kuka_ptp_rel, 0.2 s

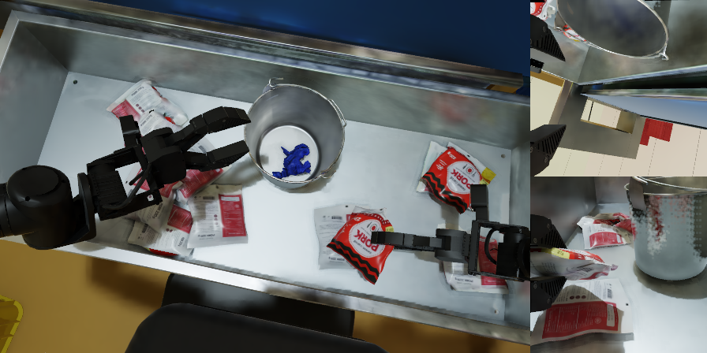R joints -32 -70 73 -85 -102 42 36, 276 -230 141, -2 83 -56, 1 -56 -83, 29. L joints -40 79 -82 -131 158 -3 -16, 388 82 359, 54 -81 -20, 35 0 94, 75. Camera 159 3 991, 24 5 -97, 19 -98 0

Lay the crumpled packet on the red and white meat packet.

R: PTP_REL {A1 0.11, A2 2.42, A3 0.76, A4 3.54, A5 2.76, A6 -0.64, A7 3.50}
R: GRIP(0.0)
L: GRIP(75.8)
